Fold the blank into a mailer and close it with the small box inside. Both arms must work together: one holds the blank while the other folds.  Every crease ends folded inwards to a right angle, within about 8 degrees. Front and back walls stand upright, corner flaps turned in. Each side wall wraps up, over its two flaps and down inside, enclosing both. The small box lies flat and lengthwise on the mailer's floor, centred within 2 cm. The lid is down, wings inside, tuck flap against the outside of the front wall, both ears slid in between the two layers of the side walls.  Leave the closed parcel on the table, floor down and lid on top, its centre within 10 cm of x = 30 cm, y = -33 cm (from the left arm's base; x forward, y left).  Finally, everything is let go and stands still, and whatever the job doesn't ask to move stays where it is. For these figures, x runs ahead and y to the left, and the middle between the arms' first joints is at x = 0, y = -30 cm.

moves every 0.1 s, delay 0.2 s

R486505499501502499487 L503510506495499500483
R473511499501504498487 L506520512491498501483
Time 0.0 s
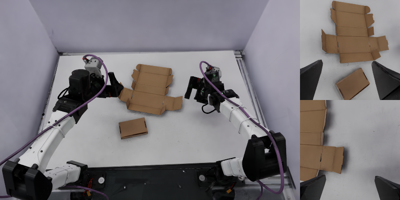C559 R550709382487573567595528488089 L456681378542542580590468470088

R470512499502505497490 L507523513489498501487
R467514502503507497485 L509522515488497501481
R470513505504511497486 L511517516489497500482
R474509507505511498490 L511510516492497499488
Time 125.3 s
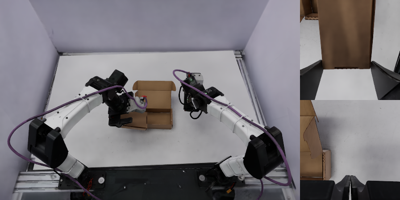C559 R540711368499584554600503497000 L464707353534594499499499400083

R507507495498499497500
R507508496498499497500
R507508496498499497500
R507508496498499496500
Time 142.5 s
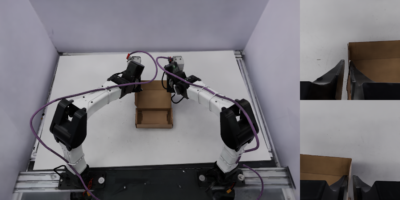C559 R522712399495570571600503504008 L478710398507570571600496494008

L501503499500500501492
L502502499500501500492
L502501499
hold
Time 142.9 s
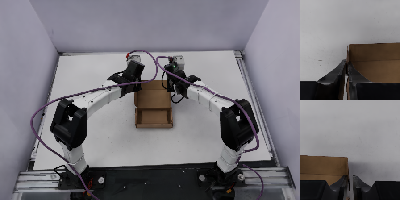C559 R523711399496570572600503502008 L477710399505569572600497495002

hold
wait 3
L501501499500501500514
L501500499500501500514
L501500499500501500513
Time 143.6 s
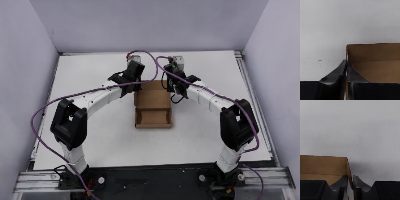C559 R523711399496570571600503503008 L477710399505569572600497495001

hold
hold
hold
hold
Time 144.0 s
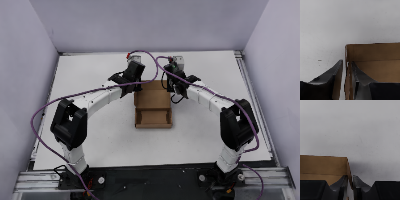C559 R523711399496570571600503503008 L478710399506569572600497495014

R500499500500500501492 L500499500500500500515
R500500500500500501492 L500499500500500500515
L500499500500500499510
hold
